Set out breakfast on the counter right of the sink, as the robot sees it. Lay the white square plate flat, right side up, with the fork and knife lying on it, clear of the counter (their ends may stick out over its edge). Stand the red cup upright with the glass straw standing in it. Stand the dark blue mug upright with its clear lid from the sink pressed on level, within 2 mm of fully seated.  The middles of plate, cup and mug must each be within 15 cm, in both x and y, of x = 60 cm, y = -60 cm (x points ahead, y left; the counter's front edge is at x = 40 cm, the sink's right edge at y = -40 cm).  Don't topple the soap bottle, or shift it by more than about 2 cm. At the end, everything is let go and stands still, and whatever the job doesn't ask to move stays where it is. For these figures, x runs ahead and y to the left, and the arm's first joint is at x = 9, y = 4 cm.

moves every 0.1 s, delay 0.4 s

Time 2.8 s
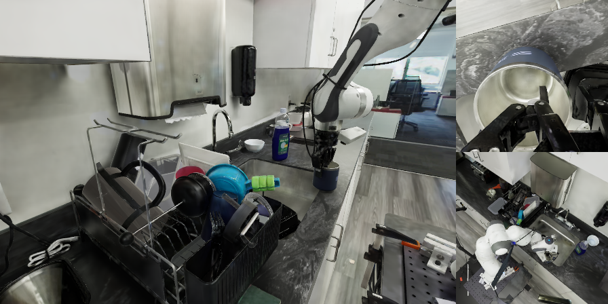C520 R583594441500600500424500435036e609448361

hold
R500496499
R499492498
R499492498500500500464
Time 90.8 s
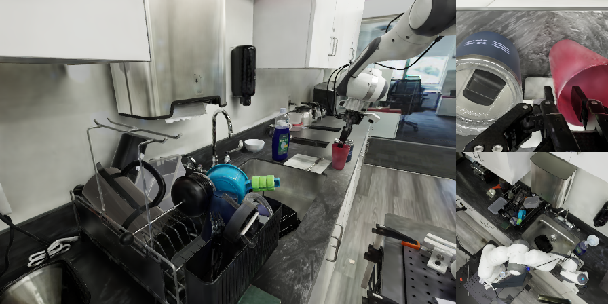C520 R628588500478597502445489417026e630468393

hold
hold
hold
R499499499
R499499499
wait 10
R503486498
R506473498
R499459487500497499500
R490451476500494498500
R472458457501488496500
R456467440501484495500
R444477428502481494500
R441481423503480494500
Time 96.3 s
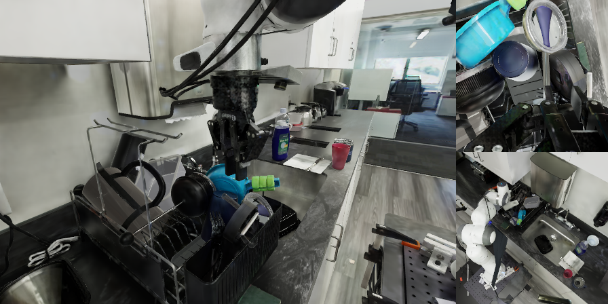C520 R499546342502600500561499421026e611441332

R492501501
R496501500
hold
hold
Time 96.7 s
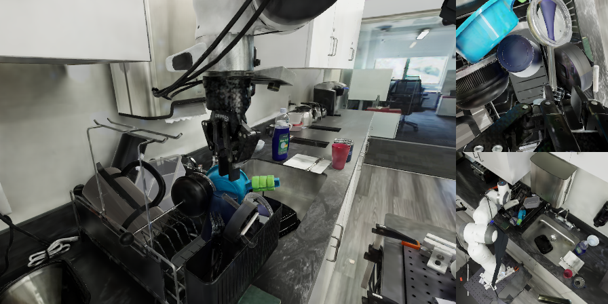C520 R496546342501600500560500420026e608442333

hold
hold
hold
hold
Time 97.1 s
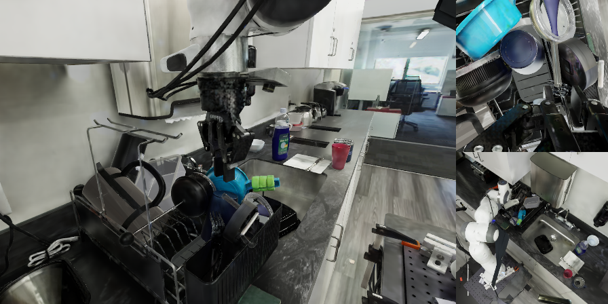C520 R494547342501600500559499419026e607442335

hold
hold
hold
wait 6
R502501500
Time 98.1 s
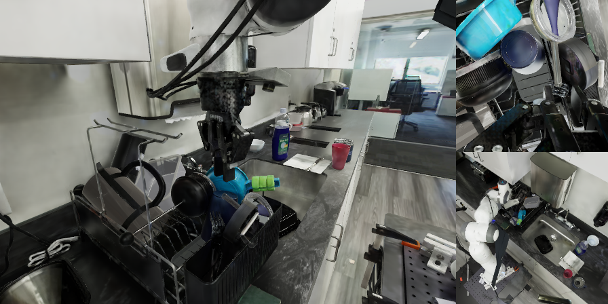C520 R494546343501600500559500419026e607442335

R502502500
hold
hold
hold
hold
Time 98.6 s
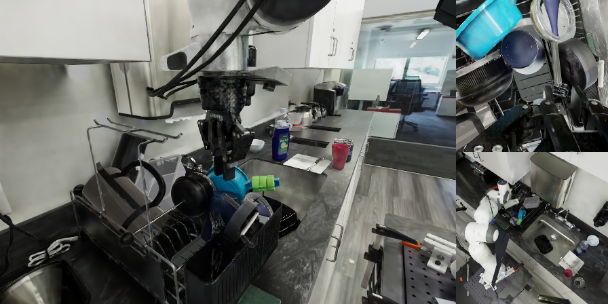C520 R494546343501600500559500419026e607442334

hold
R500510500
R501520499
R501528499
R501533499
R498533499
R496531499
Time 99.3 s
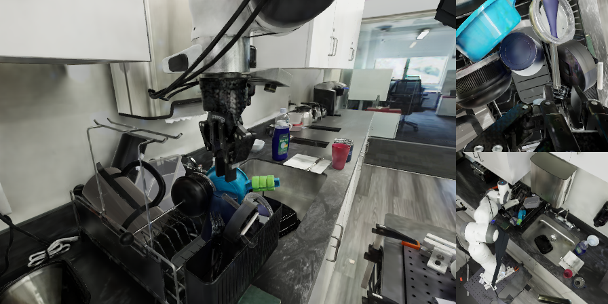C520 R495547343501600500559500419026e607442334

R494529498
R493527498
R493520498
R493513498
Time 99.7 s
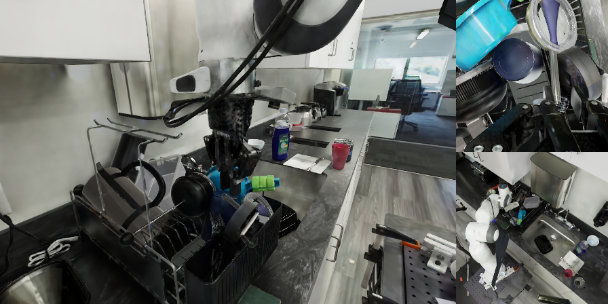C520 R497555343501600501560500420026e606443335

R493507498
R493504498
R494504498499501500474
R495503498499501500474
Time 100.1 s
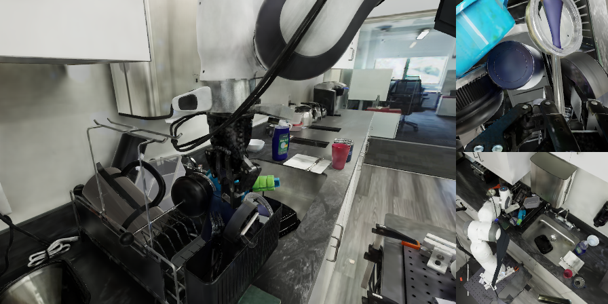C520 R497561343501600501560500420026e604443337

R496502499499500500477
R497500500500500500486
R498500499500500500490
R498500499500500500490
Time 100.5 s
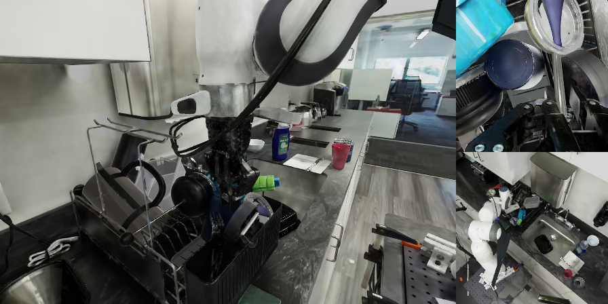C520 R496562342501600501559500420018e603444337

R494492496499500501490
R490483493498500502490
R486474490496500504490
R483465487495500506490
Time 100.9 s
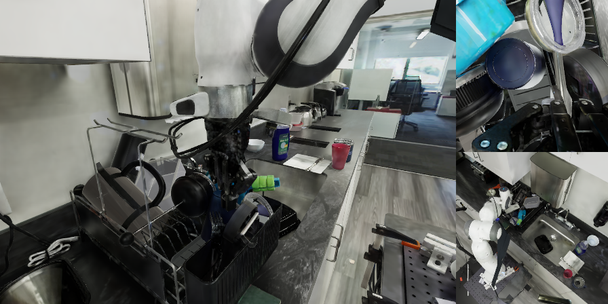C520 R496563342501600501559500419010e602444338

R485458487493499508490
R488452488492498510490
R491446490492498512490
R496444493492498512490
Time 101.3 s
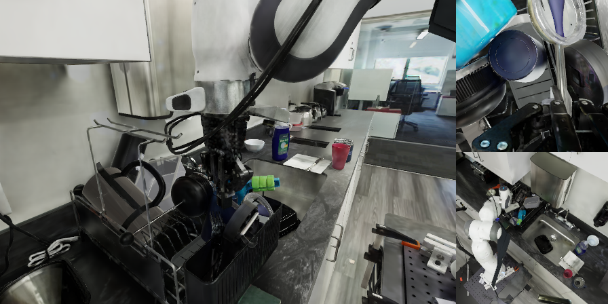C520 R493560341498600499559500419010e602444338

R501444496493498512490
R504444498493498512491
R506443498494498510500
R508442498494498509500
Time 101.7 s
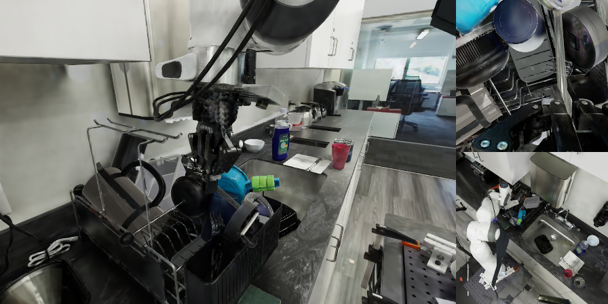C520 R486549337489599491558499419010e606443335

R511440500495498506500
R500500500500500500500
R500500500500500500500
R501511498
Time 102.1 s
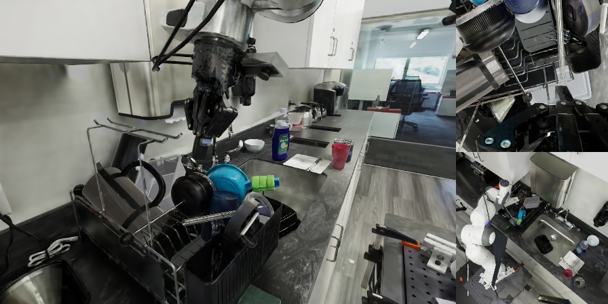C520 R483533336477596484558500418000e613441331

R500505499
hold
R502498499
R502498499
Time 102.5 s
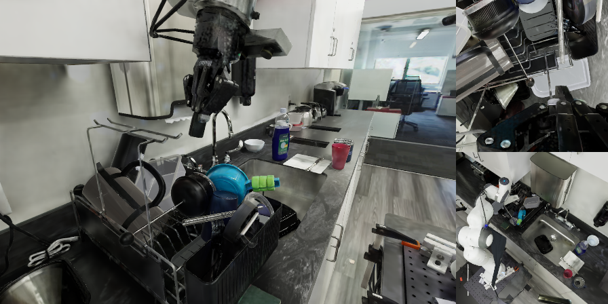C520 R483526337474595483558501418000e616440329

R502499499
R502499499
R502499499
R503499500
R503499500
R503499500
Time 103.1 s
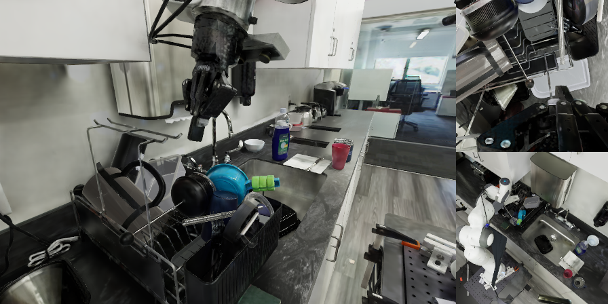C520 R482527336474595482558500418000e615440329

R503499500
R503500499
R503501499
R503502499
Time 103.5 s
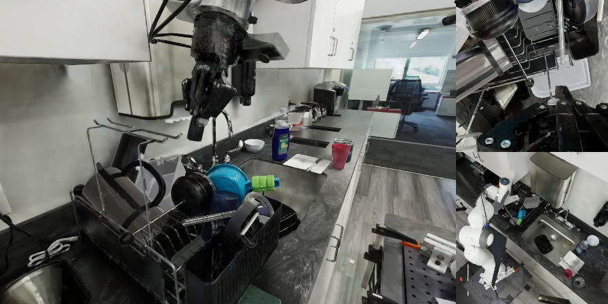C520 R482526336474595483558501418000e615440329

R502502500
hold
hold
hold
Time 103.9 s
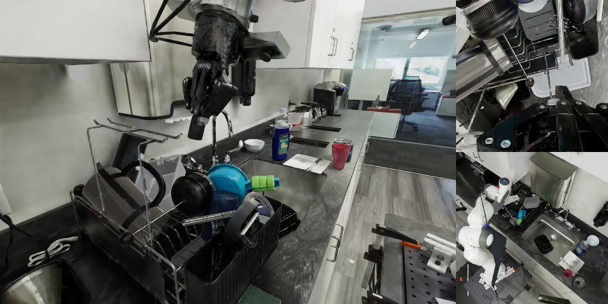C520 R482526336474595483557501418000e615440329

hold
R501509497504499500514
R503519494508499500506
R506531491513498499512
R508539489516499498500
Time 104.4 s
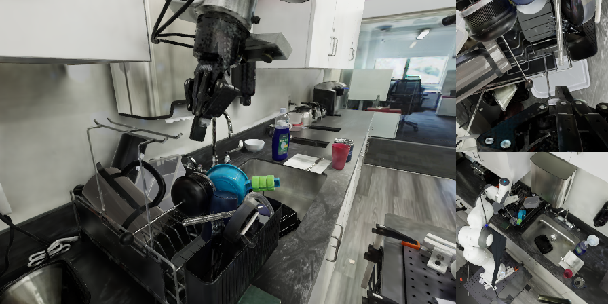C520 R483527336474595483557501418000e616440329

R508541487517500498515
R507542487517500498508
R505538488516500499511
R502535489514500499505
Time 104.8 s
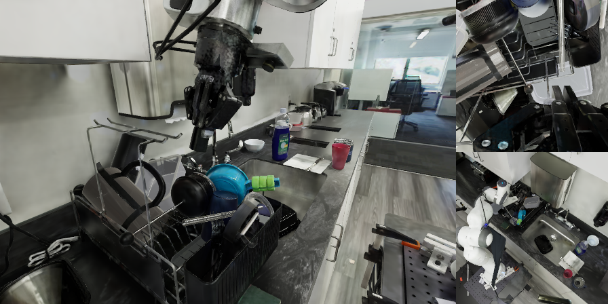C520 R484532335474596489559506420011e615440328

R499524492508501499500
R496514495504501500500
R494506499
R493503500
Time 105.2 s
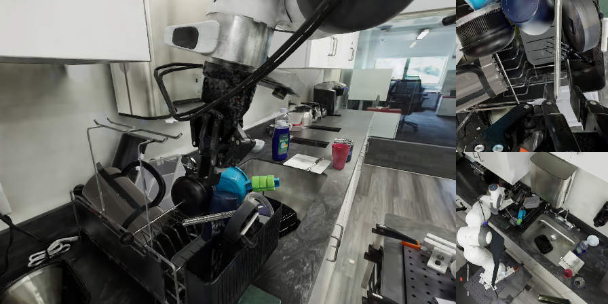C520 R487543331476597506561519423026e615440327

R493502500
R494502500
R494502499
R495502498
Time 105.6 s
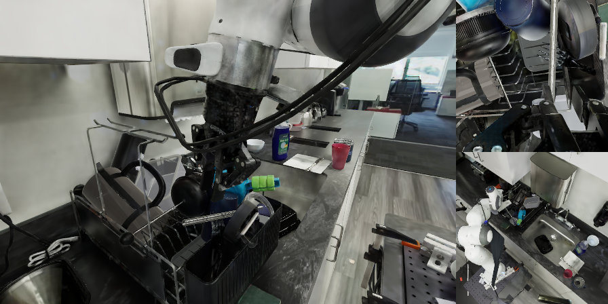C520 R488548330477597510562522424028e613441327

R495500498
R496499499
R498498501
hold
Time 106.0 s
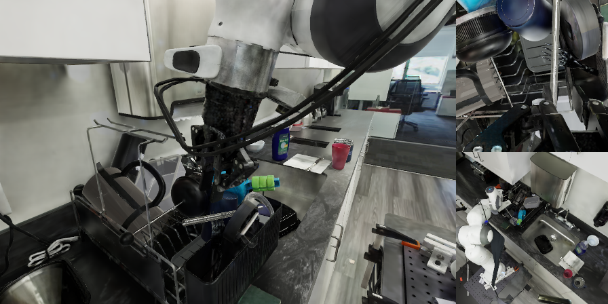C520 R488548330477597511561524424028e613441327

hold
hold
hold
hold
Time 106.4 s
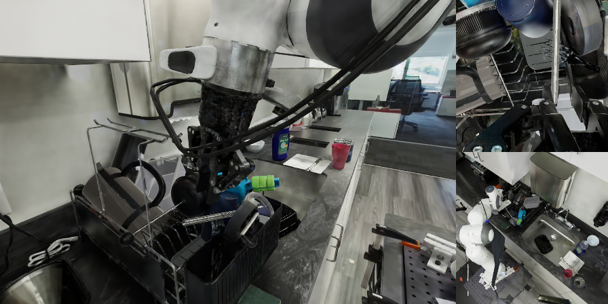C520 R486548330476597511560523424028e612441328

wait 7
R500510502
R497519503
R495528504
R493535503
R490535501
R489533500498501502500
R489529499498502503500
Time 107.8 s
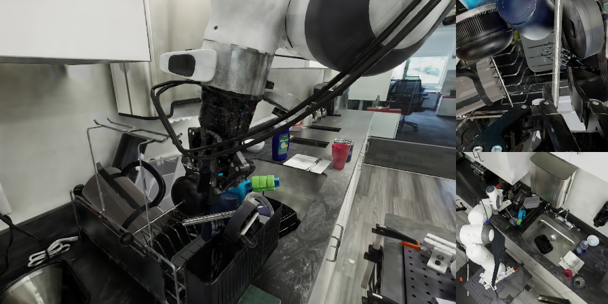C520 R487550331477597512561524424028e611441329

R489526498498502503500
R490518496498501503500
R491511495498501503500
R492505495498501503500
